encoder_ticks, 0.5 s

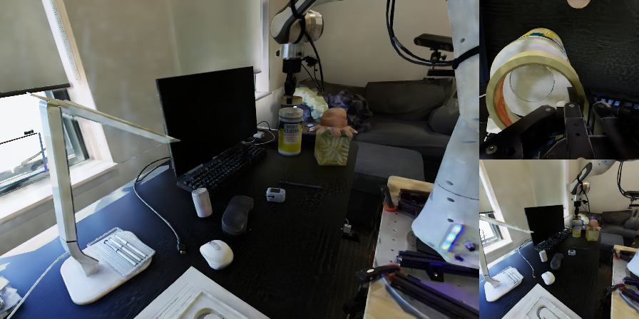R joints -14 22 -22 -98 11 119 -49, 546 -357 259, 0 1 -100, -17 99 1, 10. Camera 165 633 482, 50 -76 -43, -85 -53 -4
1884,2299,1799,928,2168,3400,1496,10

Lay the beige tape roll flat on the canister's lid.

1877,2336,1799,944,2178,3418,1486,0
